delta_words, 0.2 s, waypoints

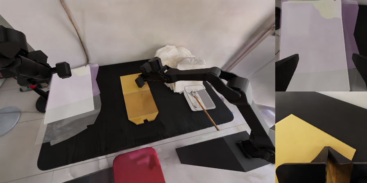R 20 515 480, -63 58 53, 64 0 77, 0. L -380 358 317, -9 88 47, 96 -5 27, 86. Camera 530, 1 83 56, 100 -1 0

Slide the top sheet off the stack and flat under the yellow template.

R left 1 up 2 tipright 1 L left 19 down 52 away 24 tipnear 6 ccw 1 tipright 2
